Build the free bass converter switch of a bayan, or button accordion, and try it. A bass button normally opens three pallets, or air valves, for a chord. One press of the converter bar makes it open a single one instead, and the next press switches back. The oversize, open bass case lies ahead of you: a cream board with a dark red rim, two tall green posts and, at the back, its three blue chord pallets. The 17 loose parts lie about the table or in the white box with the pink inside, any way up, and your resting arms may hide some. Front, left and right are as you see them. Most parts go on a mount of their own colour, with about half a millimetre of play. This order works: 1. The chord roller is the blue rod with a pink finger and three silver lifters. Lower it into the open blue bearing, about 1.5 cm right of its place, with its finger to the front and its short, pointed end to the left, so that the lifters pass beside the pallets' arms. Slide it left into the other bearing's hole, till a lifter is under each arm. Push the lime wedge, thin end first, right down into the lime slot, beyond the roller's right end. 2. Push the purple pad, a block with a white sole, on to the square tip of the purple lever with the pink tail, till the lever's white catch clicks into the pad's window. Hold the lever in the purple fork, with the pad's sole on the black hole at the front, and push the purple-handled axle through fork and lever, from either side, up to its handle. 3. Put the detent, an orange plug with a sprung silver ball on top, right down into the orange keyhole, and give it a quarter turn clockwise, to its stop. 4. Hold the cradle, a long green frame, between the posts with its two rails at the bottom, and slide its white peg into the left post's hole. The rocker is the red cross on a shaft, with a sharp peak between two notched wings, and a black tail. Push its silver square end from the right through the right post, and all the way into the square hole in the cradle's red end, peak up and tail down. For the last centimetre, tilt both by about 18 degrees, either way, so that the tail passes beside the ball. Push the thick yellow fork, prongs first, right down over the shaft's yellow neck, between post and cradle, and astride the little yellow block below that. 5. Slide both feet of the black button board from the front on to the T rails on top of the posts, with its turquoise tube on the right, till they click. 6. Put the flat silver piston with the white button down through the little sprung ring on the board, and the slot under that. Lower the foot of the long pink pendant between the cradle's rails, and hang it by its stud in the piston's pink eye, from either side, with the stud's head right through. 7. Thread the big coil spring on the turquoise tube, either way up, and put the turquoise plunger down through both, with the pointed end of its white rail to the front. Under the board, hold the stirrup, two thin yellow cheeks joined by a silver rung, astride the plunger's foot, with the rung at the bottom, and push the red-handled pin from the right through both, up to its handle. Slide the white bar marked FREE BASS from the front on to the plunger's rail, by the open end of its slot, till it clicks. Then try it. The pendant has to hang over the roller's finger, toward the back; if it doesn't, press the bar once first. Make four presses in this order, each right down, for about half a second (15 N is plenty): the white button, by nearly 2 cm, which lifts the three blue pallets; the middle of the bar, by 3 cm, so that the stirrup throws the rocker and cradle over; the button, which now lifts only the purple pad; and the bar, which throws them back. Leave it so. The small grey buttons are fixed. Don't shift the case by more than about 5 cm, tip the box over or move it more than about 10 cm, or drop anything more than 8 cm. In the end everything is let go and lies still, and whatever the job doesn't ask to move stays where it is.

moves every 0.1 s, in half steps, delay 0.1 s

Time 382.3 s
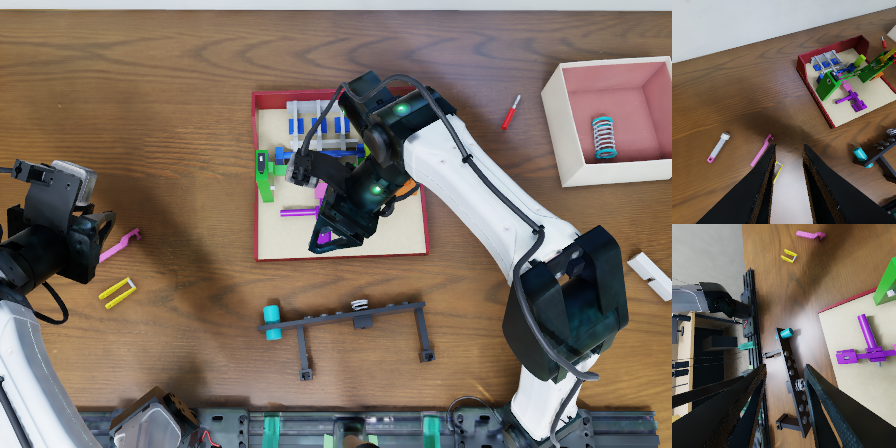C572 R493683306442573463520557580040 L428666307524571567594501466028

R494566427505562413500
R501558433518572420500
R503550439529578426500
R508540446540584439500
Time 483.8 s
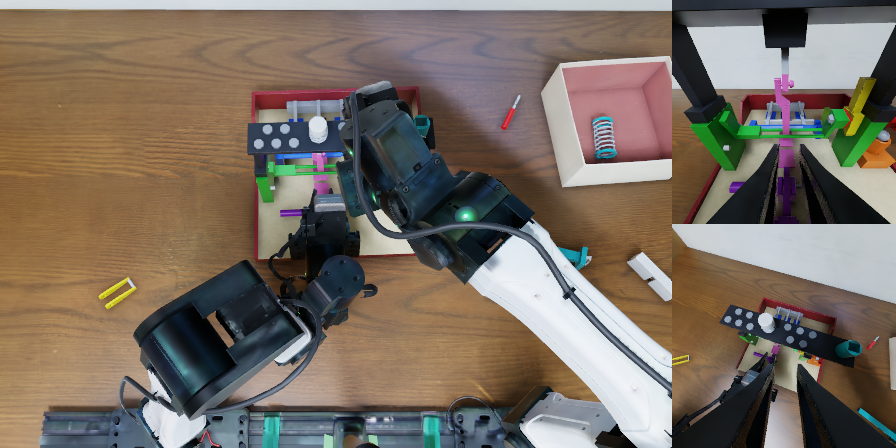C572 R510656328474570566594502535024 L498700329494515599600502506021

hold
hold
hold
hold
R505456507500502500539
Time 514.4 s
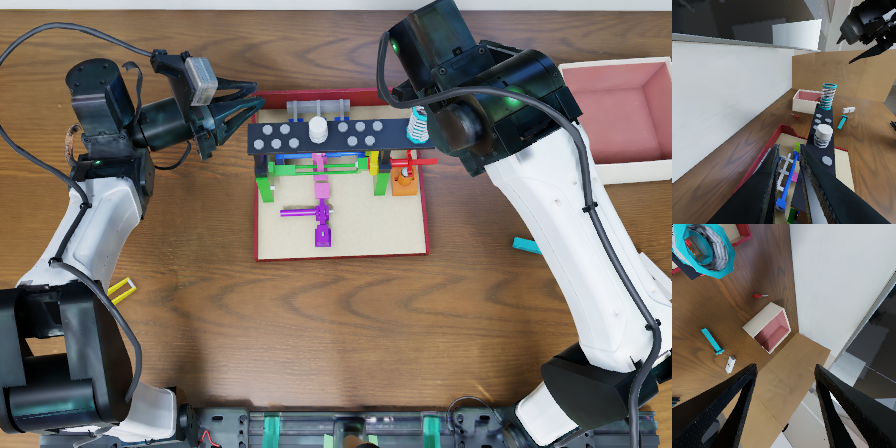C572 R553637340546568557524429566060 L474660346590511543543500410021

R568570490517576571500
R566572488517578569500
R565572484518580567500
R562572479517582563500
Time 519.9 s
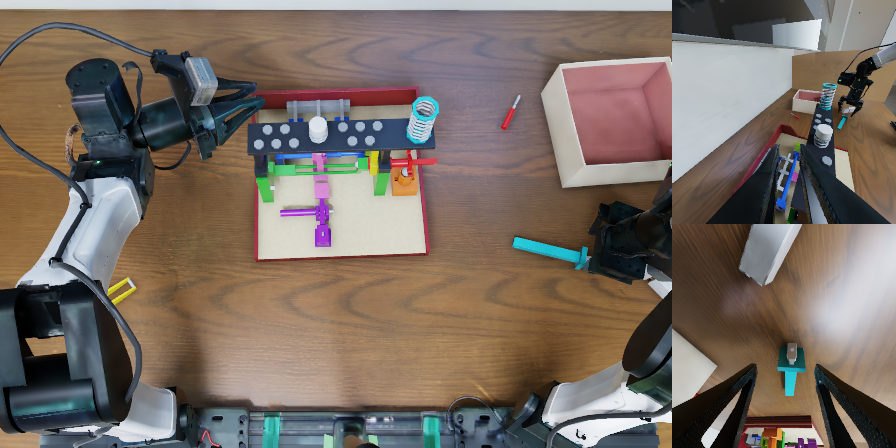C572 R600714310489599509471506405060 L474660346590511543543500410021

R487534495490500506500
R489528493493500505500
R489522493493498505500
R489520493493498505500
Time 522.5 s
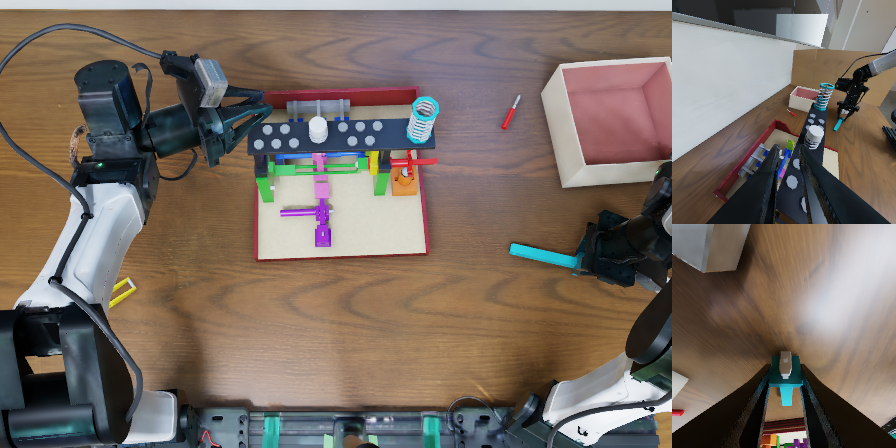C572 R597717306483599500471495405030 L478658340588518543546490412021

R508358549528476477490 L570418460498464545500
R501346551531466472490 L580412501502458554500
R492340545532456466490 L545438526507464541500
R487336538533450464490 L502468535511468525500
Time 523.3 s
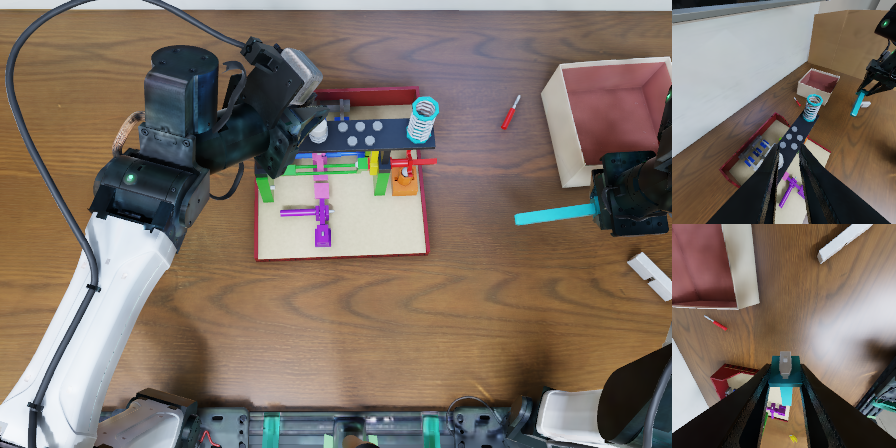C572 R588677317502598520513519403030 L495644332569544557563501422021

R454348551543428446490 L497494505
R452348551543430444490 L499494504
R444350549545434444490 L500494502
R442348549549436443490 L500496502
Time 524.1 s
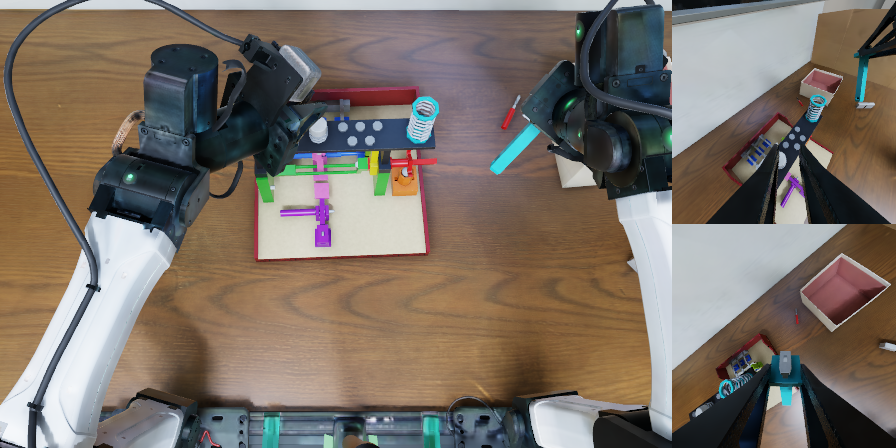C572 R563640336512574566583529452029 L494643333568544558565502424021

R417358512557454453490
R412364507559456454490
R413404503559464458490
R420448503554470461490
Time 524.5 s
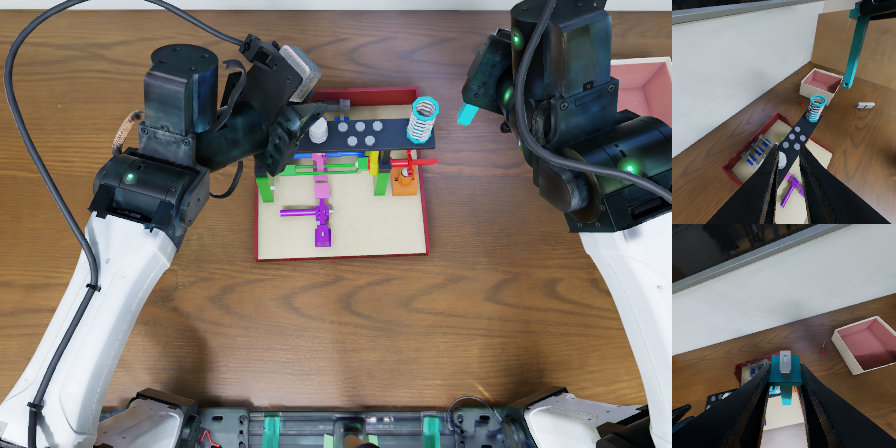C572 R544622343501548588597523487029 L494643333568544558565502424021

R440500495539480462490
R454524494530486466490
R482526488520494474490
R503518484514498483490
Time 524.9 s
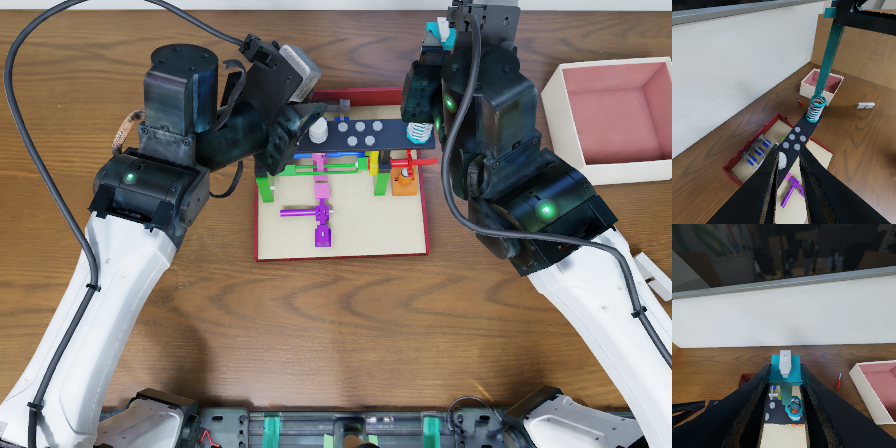C572 R529625345492529595599510506029 L494643333568544559565502424021

R518498484510502490490
R518484484511502494490
R517484487509504496490
R514482491507502495490
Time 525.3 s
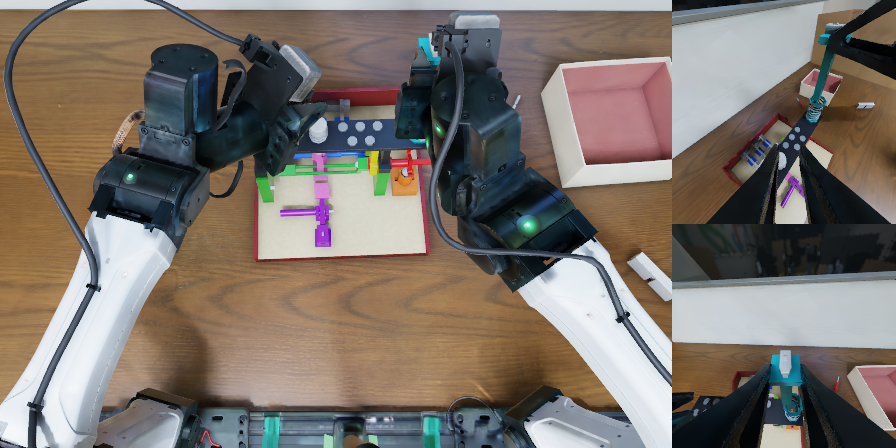C572 R528628344492526596600505507029 L494643333568544558564502423021

R514484491505502497490
R514482491505502497490
R514482491505502497490
R514482491505502497490
R514482491505502497490
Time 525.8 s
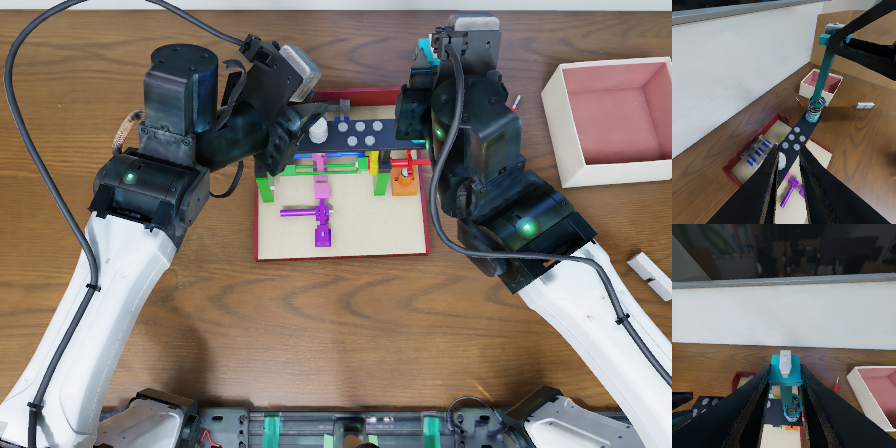C572 R528628344492525596600504507029 L494643333568544558564502423021

R511484494
R507490495
R502496498
hold
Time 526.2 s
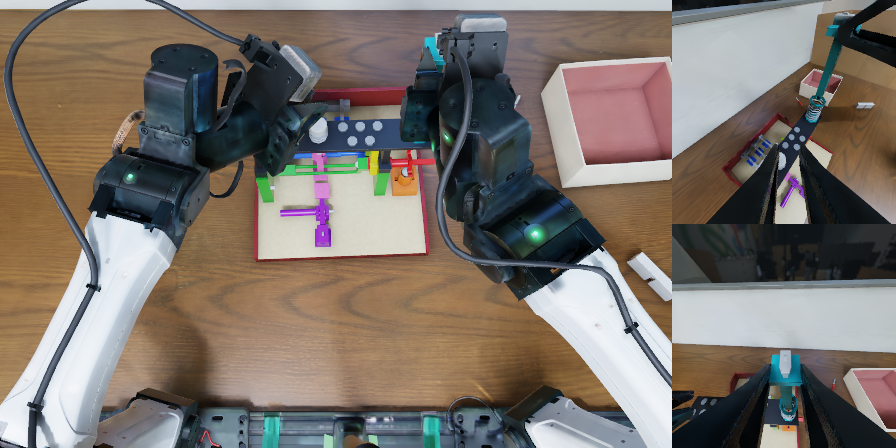C572 R530626343493523597600503507029 L494643333568544558564502423021

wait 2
R502502500
R504506499502502500490
R504514499
R504518501
R502522500
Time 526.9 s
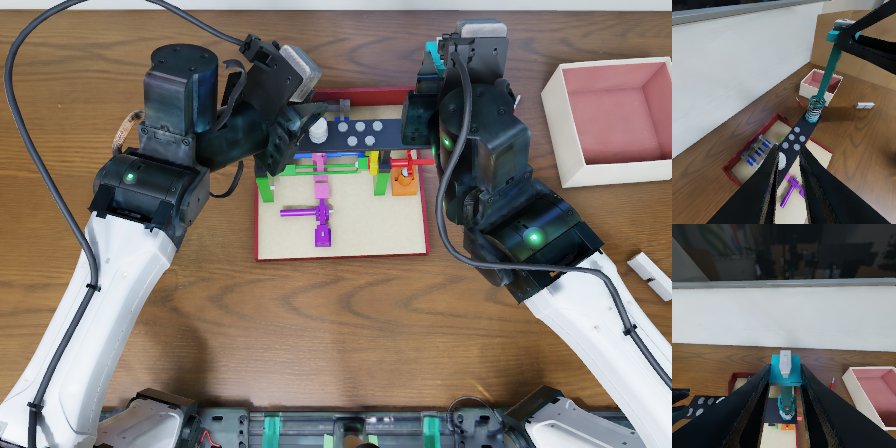C572 R530628343493523597600503506029 L494643333568544558564502423021

R500522502
R500518502
R500508502
R500508500
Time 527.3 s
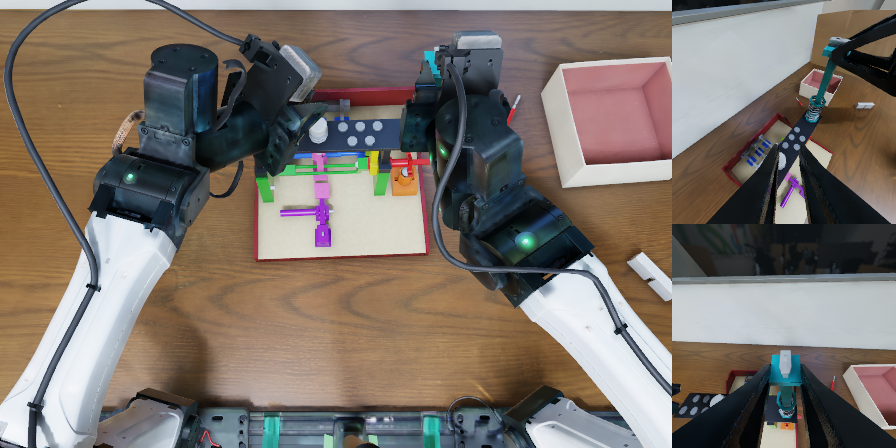C572 R530632343494524597600502506029 L494643333568544558564502423021

R500508500
R500512500
R500512502
R500508502
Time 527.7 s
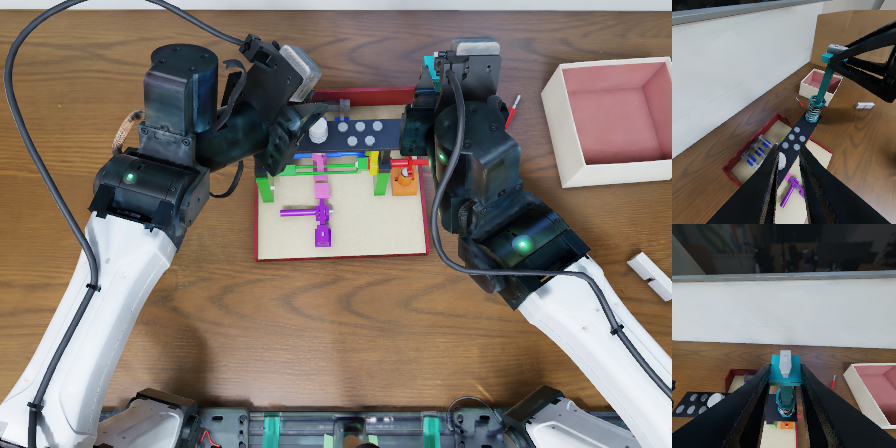C572 R530634343494524597600503506029 L494643333568544558564502423021

hold
hold
R500494502
R500494502
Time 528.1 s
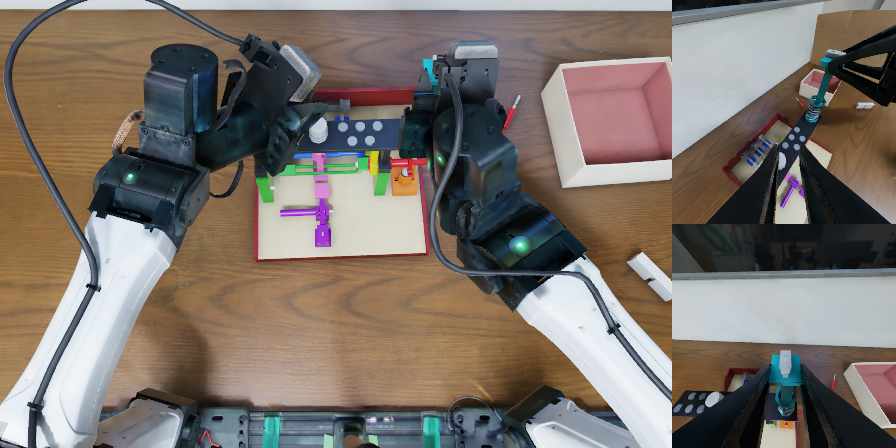C572 R530635343494524597600502506029 L494643333568544558564502423021

hold
hold
hold
hold
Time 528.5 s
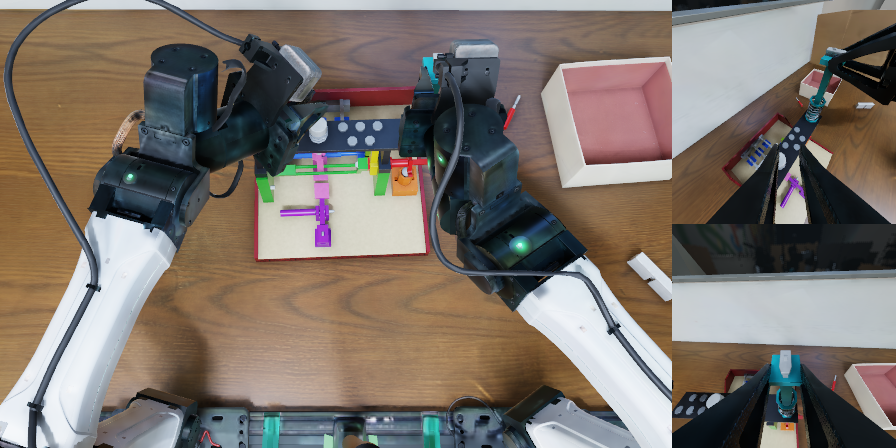C572 R530635343494523597600503506029 L494643333568544558564502423021

hold
R503504503
R505508503502502500490
R505512503
R503514503
R506510501
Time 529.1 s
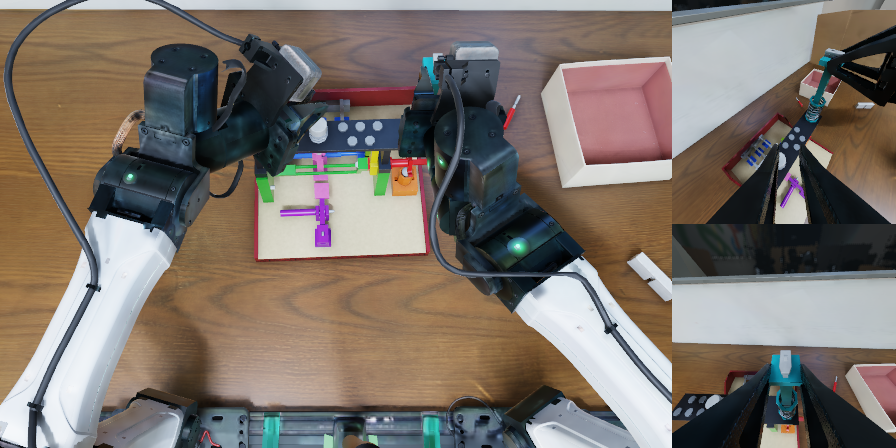C572 R530635343494522597600503506029 L494643333568544558564502423021

R506506501
R506504501
R504502501
R504502501
R506502501
R504502501
hold
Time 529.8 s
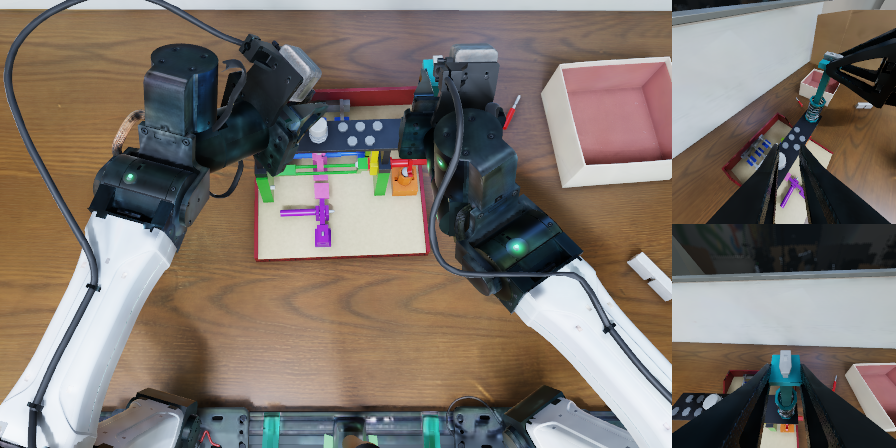C572 R531636343494522597600503506029 L494643333568544558564502423021

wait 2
R496502499498500500490
R491504496498498502490
R491502496
R491504496
R491504496
R491504496
R493502496
R493502496
R493502496
R492500498
R494498499
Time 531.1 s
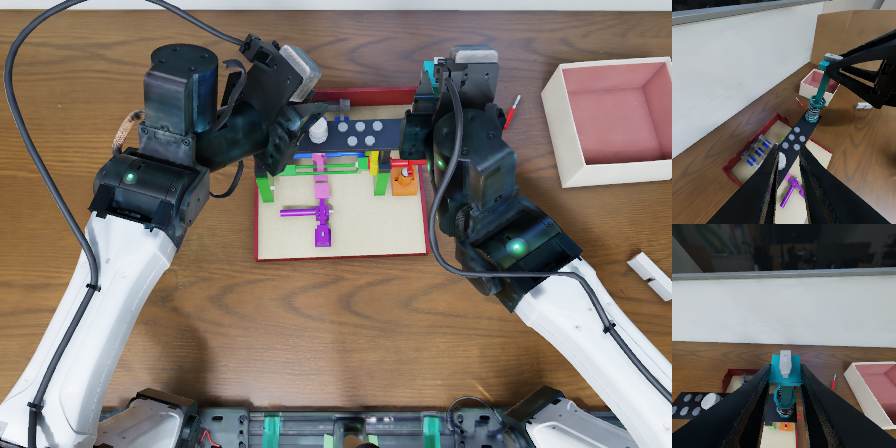C572 R531637343494523597600503505029 L494643333568544558564502423021

hold
hold
hold
hold
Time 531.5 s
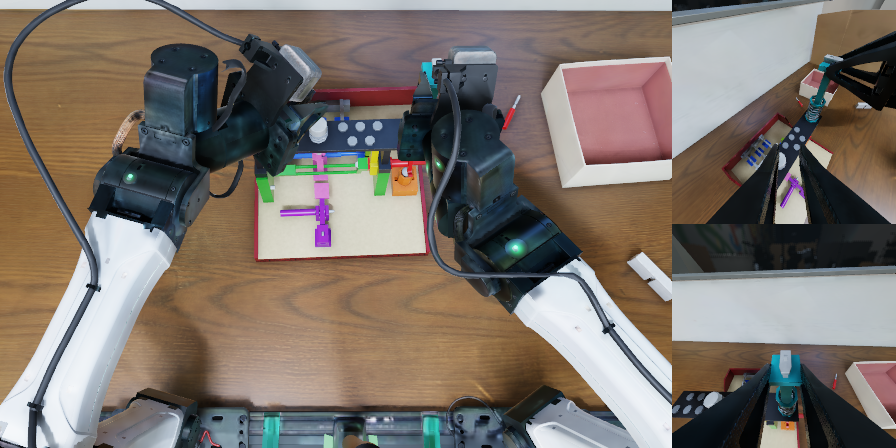C572 R530637343494523597600503506029 L494643333568544558564502423021

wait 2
R500500502
R498502502
R498506502
R500508502
R500512502
R500516502
R500520502
R502520500
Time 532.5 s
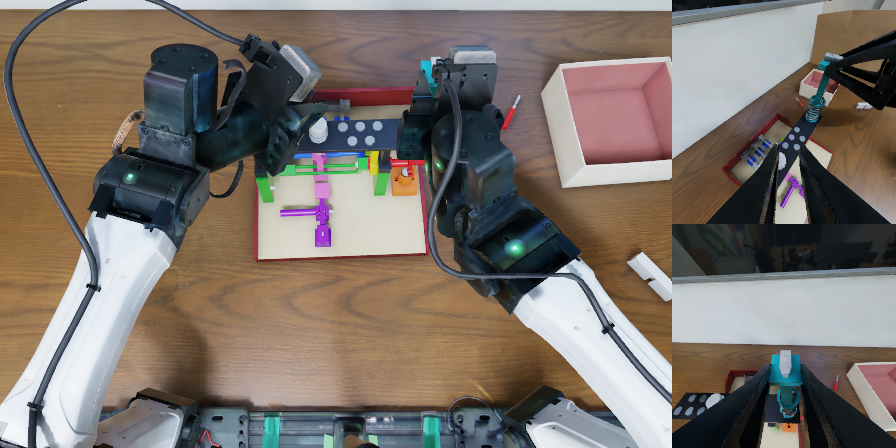C572 R530637343494522597600504506029 L494643333568544558564502423021

R502520500
R502518500
R502516500
R500514500
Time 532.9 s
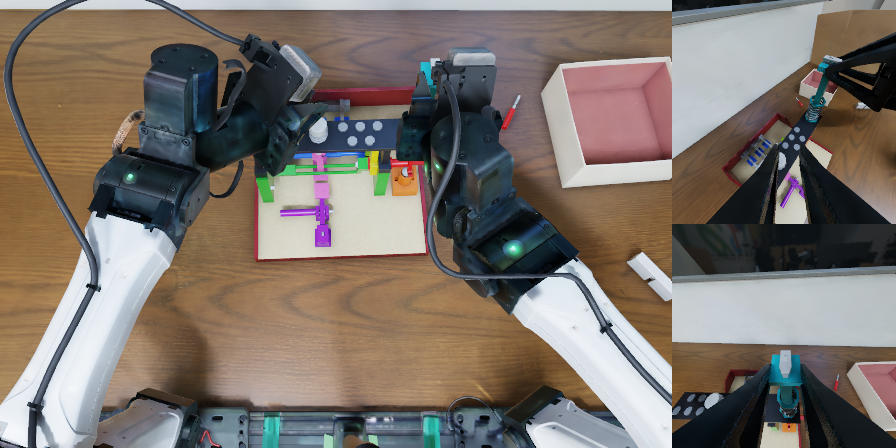C572 R530637343494522597600504506029 L494643333568544558564502423021

R500514500
R500514500
R500514500
R500512500
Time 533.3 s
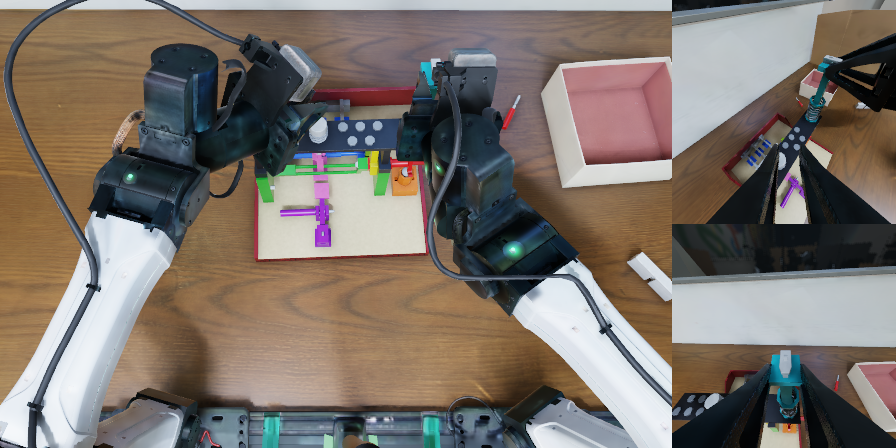C572 R530637343494521598600505506029 L494643333568544558564502423021

R500512500
R500512500
R500512502
R500512502
R500512502
R500512502
R500510502
R500510502
R500510500
R498510500
R498510502
R500508502
R500508502
R498508502
R496508501
R498508502
R498508502
R498508502
R498506502
R498508502
R498506502
R498500502
R498494502
R498488502
R498482502
R498482502
R500482502
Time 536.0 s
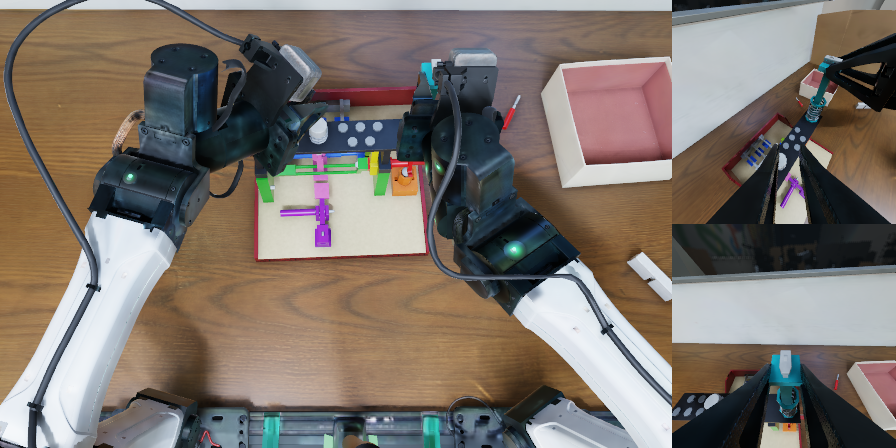C572 R530637343494522597600505505029 L494643333568544558564502423021

R500482502
R498482502
R498482502
R498482502
R498482502
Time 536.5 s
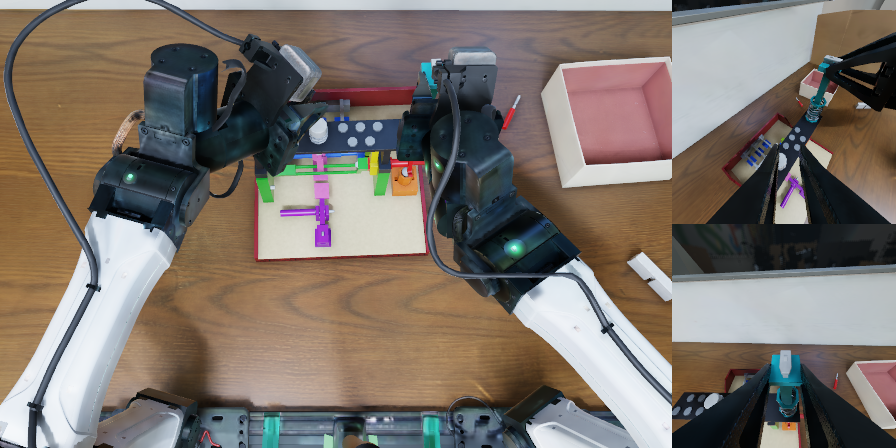C572 R530637343494523597600504505029 L494643333568544558564502423021

R498484502
R500484500
R500484500
R500484500
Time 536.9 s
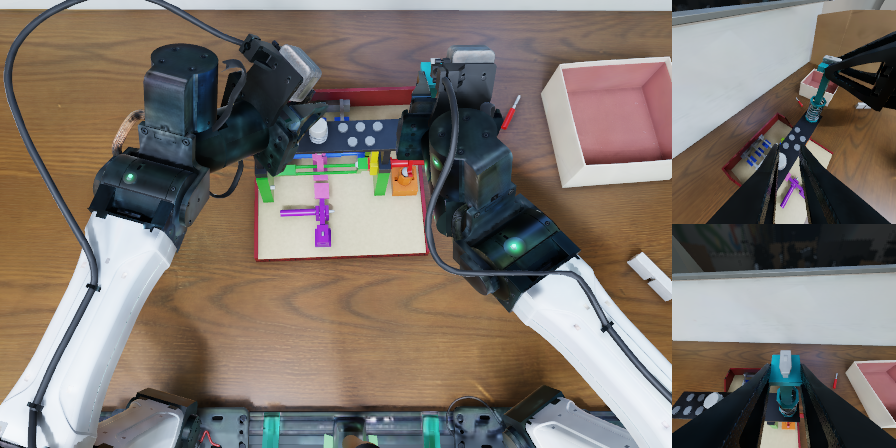C572 R530637343494524597600504505029 L494643333568544558564502423021

R500486500
R500488500
R498486500
R500482500505500503490
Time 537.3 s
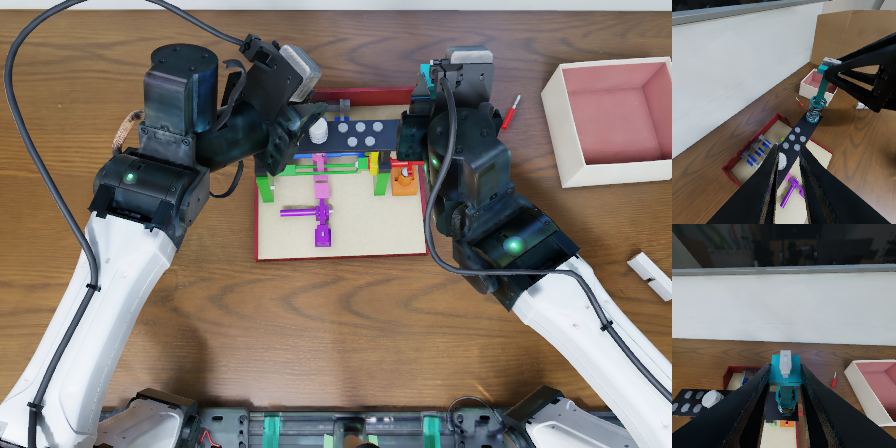C572 R530638343494525597600502505030 L494643333568544558564502423021

R500482500505500503490
R500482500505500503490
R500484500505500503490
R500484500
R500488498
R500488498
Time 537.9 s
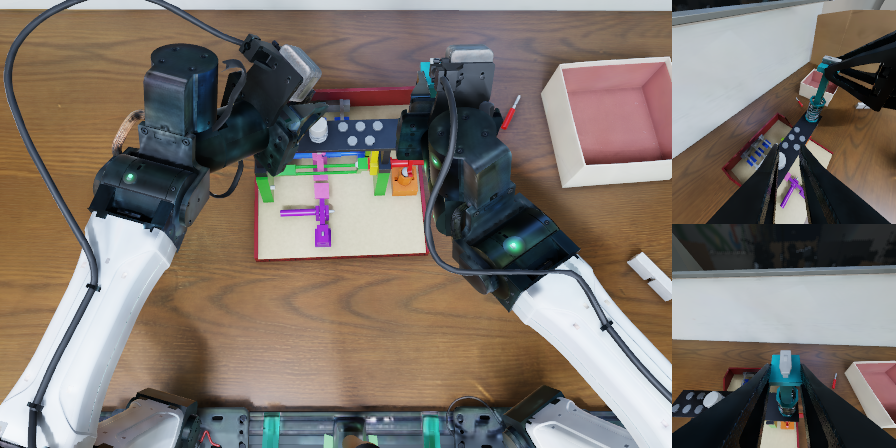C572 R530637343494524597600503505030 L494643333568544558564502423021

R502490498
R502490498
R500494498
R500494498
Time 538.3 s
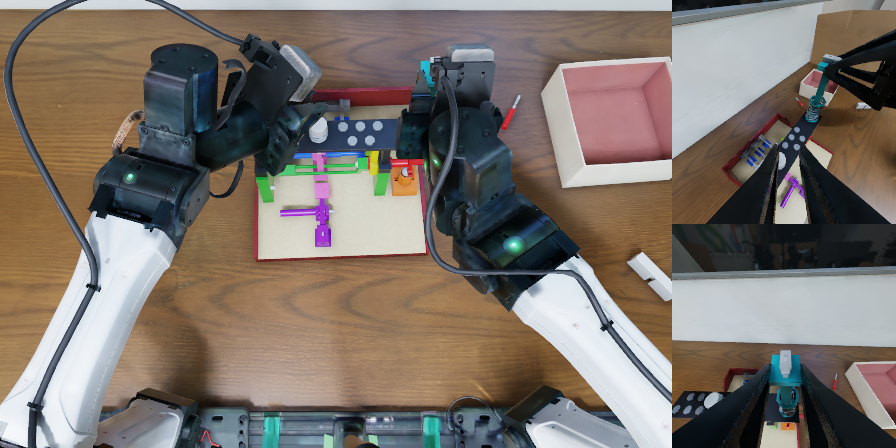C572 R530637343494523597600503505030 L494643333568544558564502423021

R500494498
R502494498
R502496498
hold
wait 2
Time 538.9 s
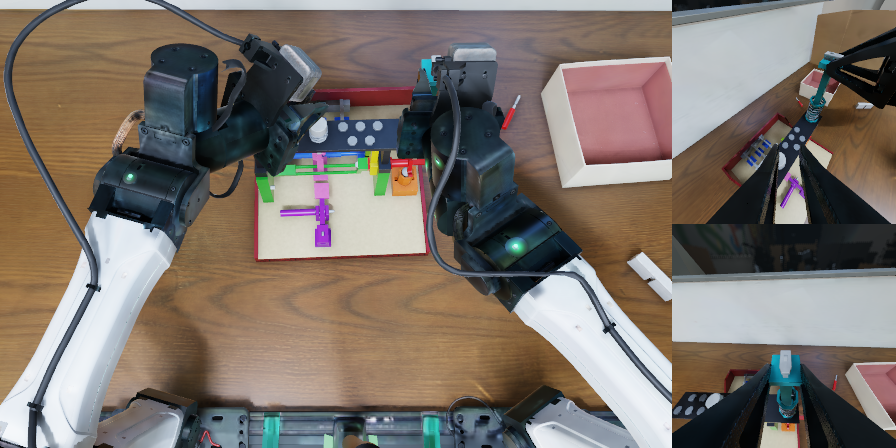C572 R530636343494522597600503505029 L494643333568544558564502423021

hold
R504504501
R508506502498502500490
R506508501
R506510501
R506510501
R506510501
R506510501
R506510501
R506510501
R506508501
R504508501
R502508500
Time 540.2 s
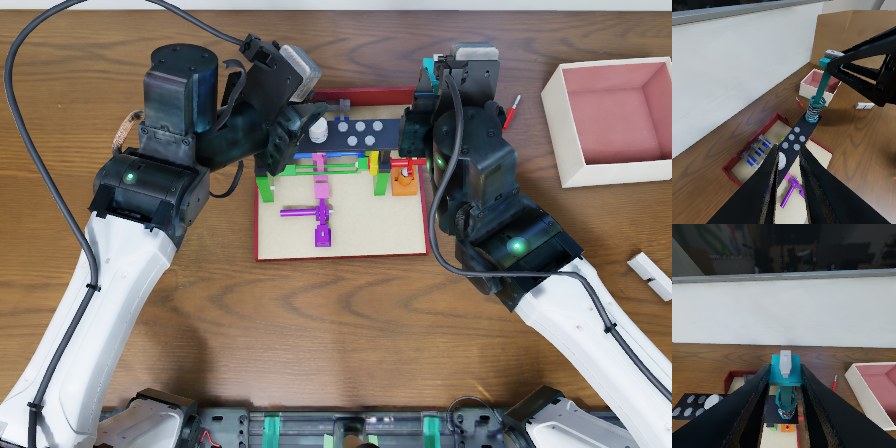C572 R531636343494522597600503505029 L494643333568544558564502423021

R500508500
R500506500
R500506500
R500506500
R500506500
R500506500
R500506500
R500506500
R500506500
R500506500
R500504500
hold
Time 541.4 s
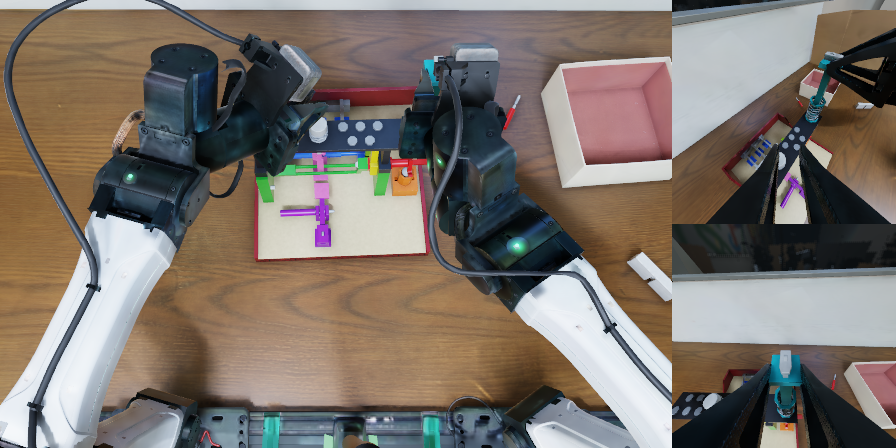C572 R531636343495523597600503505029 L494643333568544558564502423021

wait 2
R496504499
R491504496500498500490
R491504496
R491500496
R492498498
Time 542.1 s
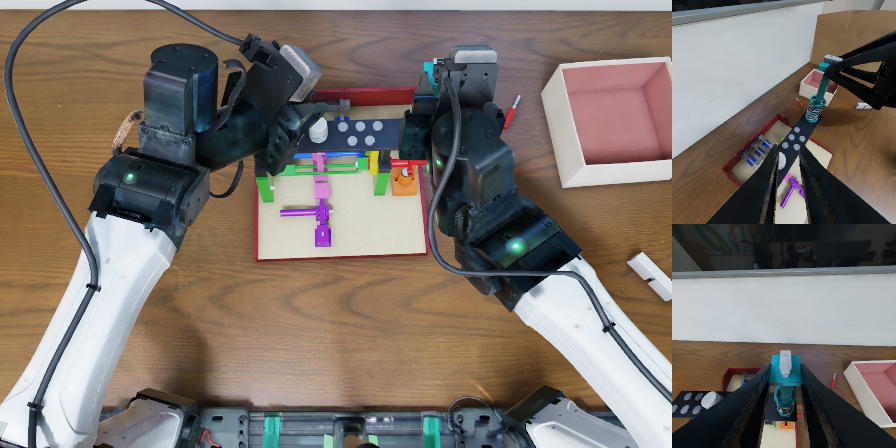C572 R531637343495524597600503505029 L494643333568544558564502423021

R492498498
R492498498
R492498498
R494498499
R494498499
R496498499
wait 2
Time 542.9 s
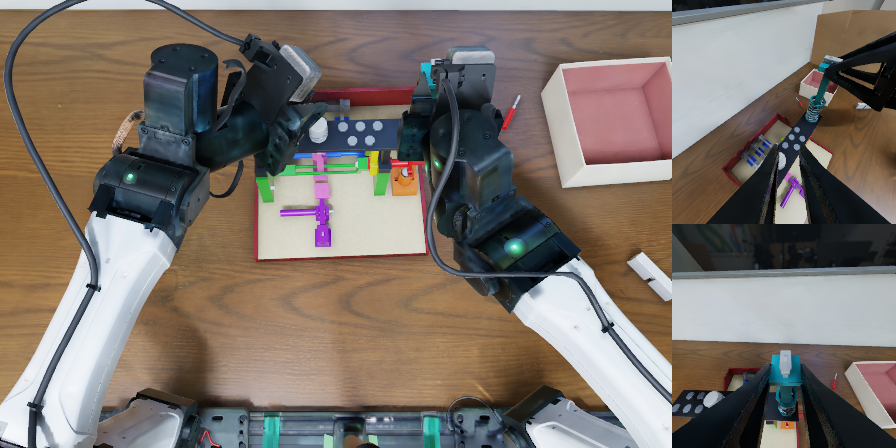C572 R530637343494523597600503506029 L494643333568544558564502423021

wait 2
R500500500
R500502502
R502506502
R502510500
R502512500
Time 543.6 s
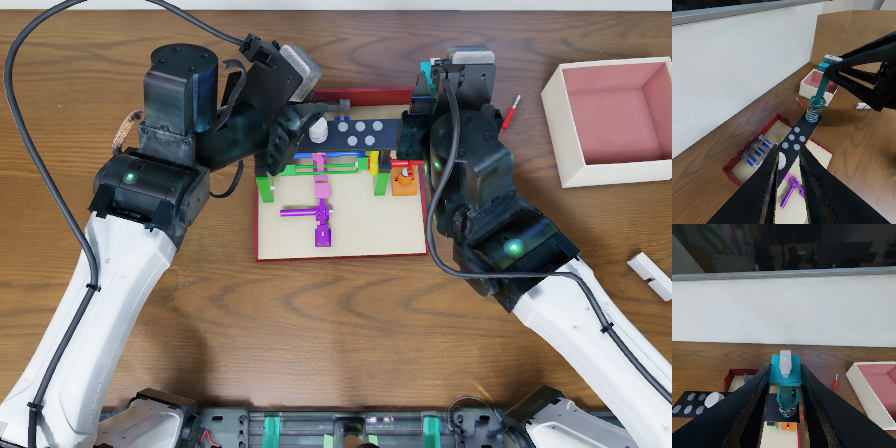C572 R530637343494522597600503506029 L494643333568544558564502423021

R502514500
R502514500
R502512498
R502512498
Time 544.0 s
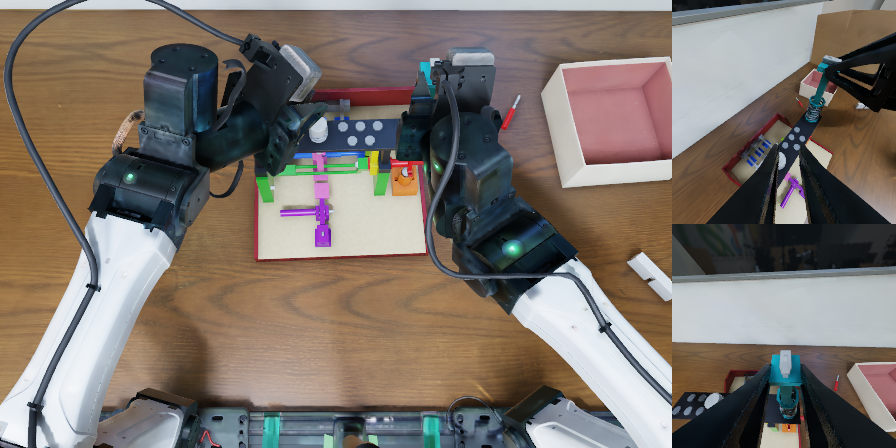C572 R530637343494522597600504506029 L494643333568544558564502423021

R502512498
R502512498
R502512500
R502512500
R502512500
R502512500
R502512500
R500512500
R500510502
R500510502
R500510502
R500510502
R500510502
R500504500
R500496500
R500488500
R502482500
R500482500
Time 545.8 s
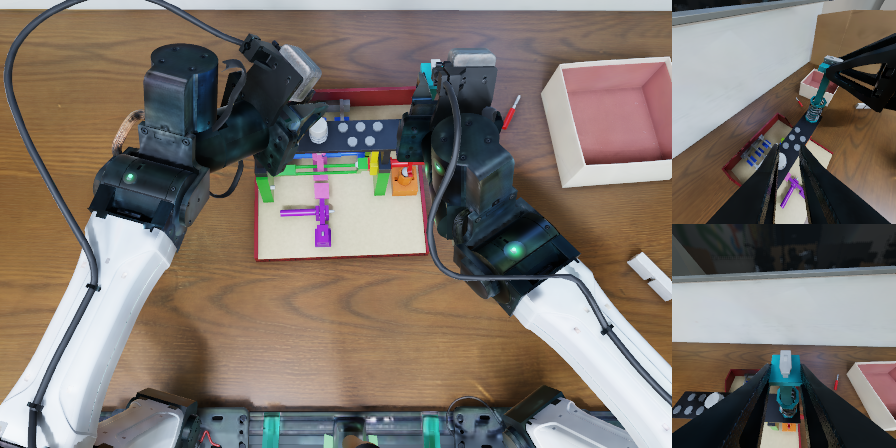C572 R530637342494522597600504506030 L494643333568544558564502423021

R500482502
R500482502
R500482502
R498482502
R498482502
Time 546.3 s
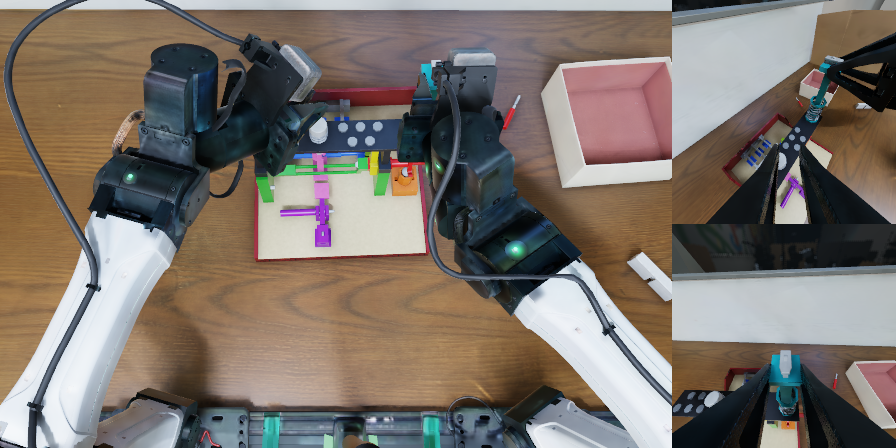C572 R530637342494523597600503506030 L494643333568544558564502423021

R497482503
R497482503
R500484502
R500486500
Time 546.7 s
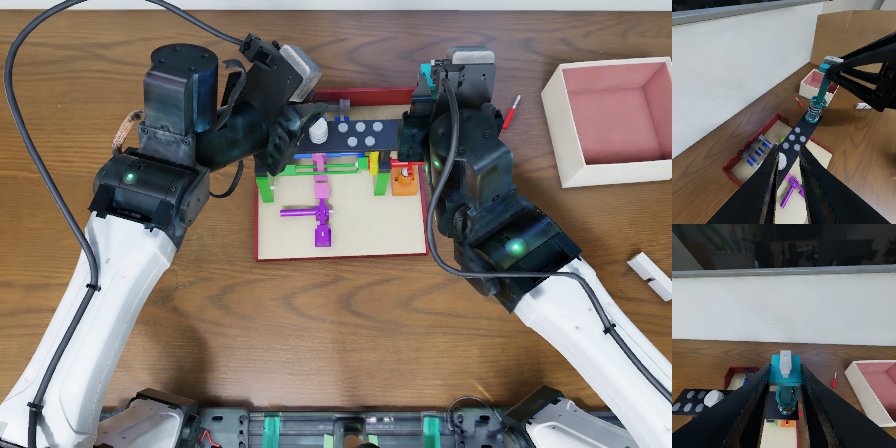C572 R530637342494524597600503506030 L494643333568544558564502423021

R500486500
R500486500
R500488500
R500488500
R500488500
R500488500
R500488500
R500488500
R500490500
R500492500
R500494500
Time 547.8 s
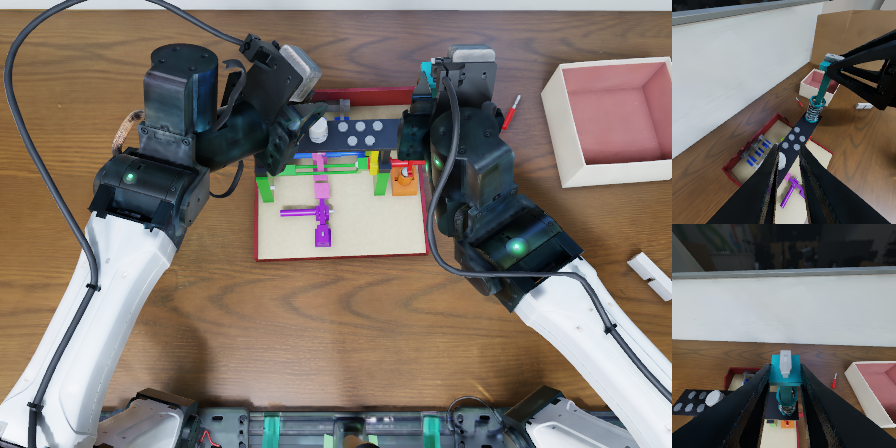C572 R530636342494524597600503506030 L494643333568544558564502423021

R500496500
hold
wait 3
R504502501502502498490
R509506504
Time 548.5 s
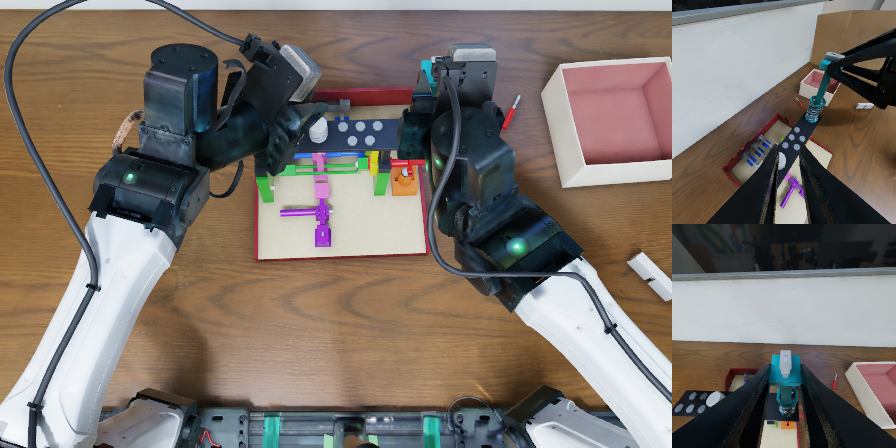C572 R530636343494523597600503506030 L494643333568544558564502423021

R510510502
R510516500
R510518500497504497490
R510518500497504497490
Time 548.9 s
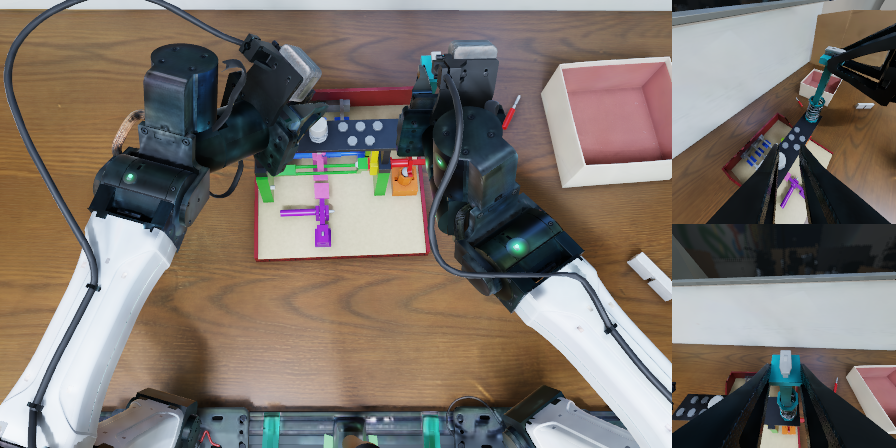C572 R530634343493521598600504506030 L494643333568544558564502423021

R510518500497504497490
R510518500497504497490
R510518500
R508518500
R506514499
R506508499
R504504499
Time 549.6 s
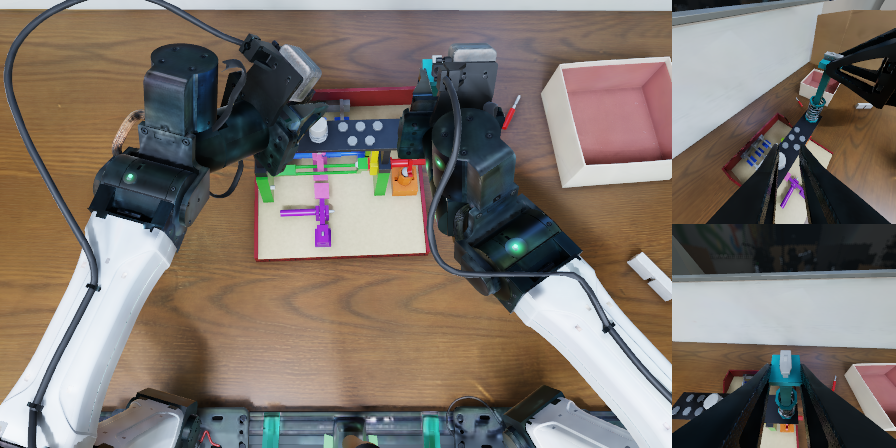C572 R530636343494522597600503505030 L494643333568544558564502423021

hold
hold
hold
hold
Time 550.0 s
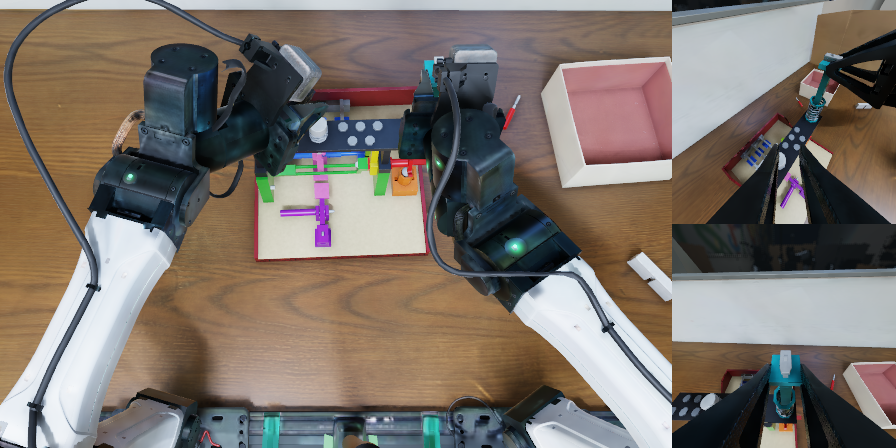C572 R531637343495522597600502504030 L494643333568544558564502423021

hold
R497500497498498500490
R495502495
R495502495
R495500495
R495500495
R495500495
R495500495
R497498495
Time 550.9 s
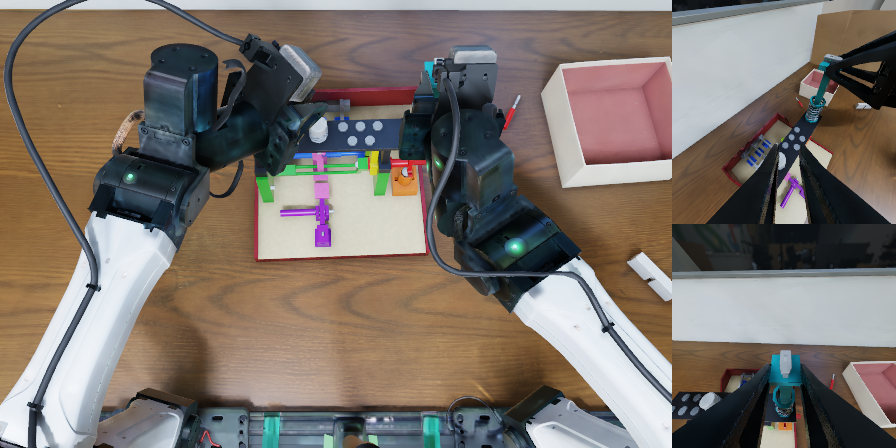C572 R531637343495523597600502504030 L494643333568544558564502423021

R497498497
R497498497
hold
hold
hold
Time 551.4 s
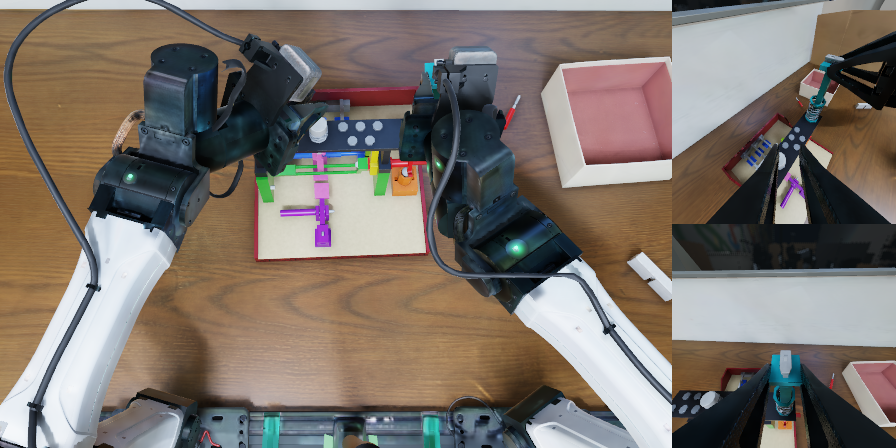C572 R531637342495523597600502505030 L494643333568544558564502423021

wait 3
R498498502
R496498501500498502490
R496498501
R498496502
R498496502
R498496502
R498496502
R498496502
R498496502
R498496502
R498496502
R498496502
R498496502
R498496502
R498496502
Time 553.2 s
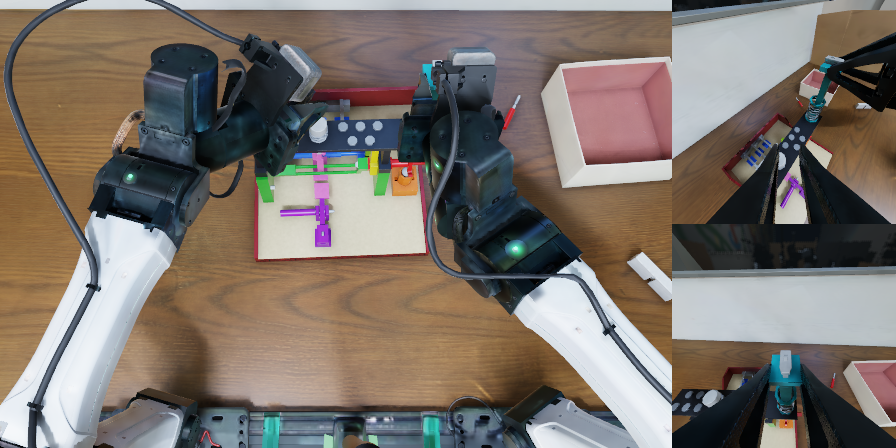C572 R531637342494524597600502505030 L494643333568544558564502423021

R500496502
hold
hold
hold
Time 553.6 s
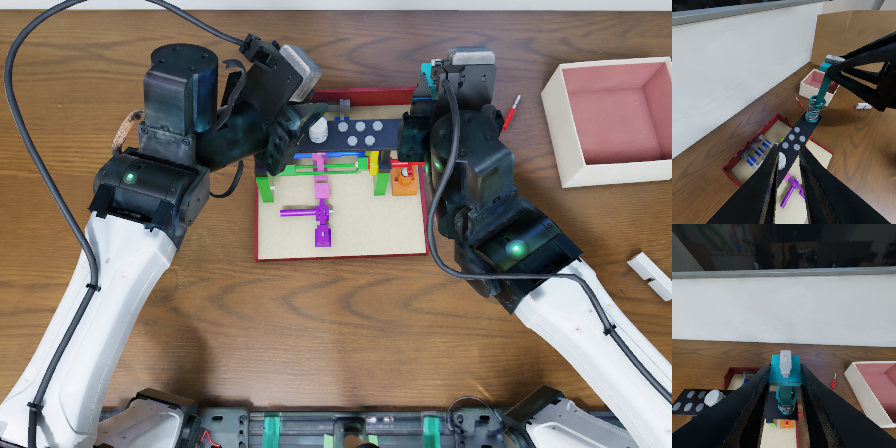C572 R530637342494523597600502506030 L494643333568544558564502423021

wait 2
R503502503
R505502505502502500490
R505506505
R505510505
R505518503
R505524503
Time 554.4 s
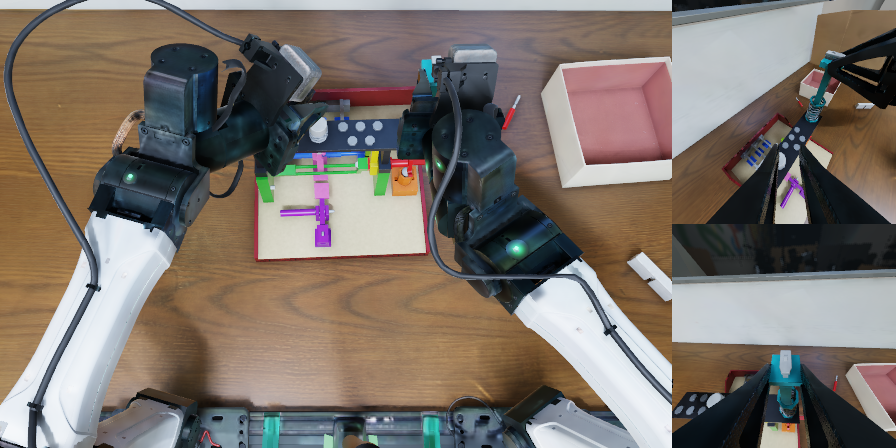C572 R530635343494521597600504506030 L494643333568544558564502423021

R506528501
R506530501495502495490
R506532501495502495490
R506532501495502495490
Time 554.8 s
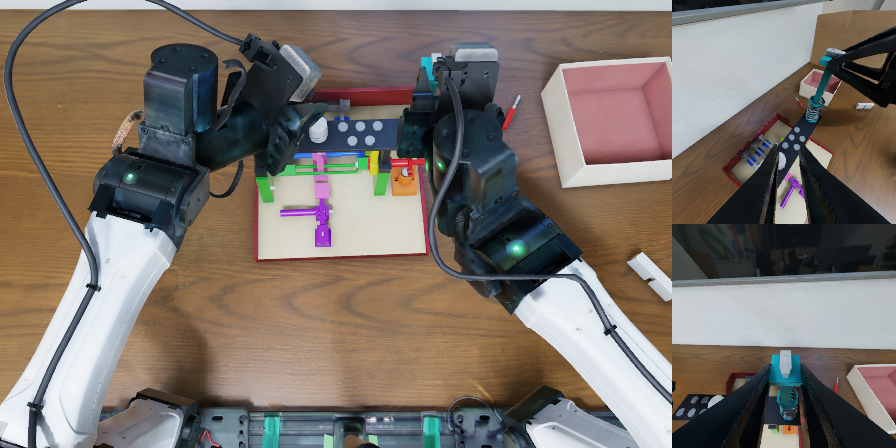C572 R530635343493520598600504506030 L494643333568544558564502423021

R506532501495500495490
R506532501495502495490
R506526501495502495490
R506514501
R504510501
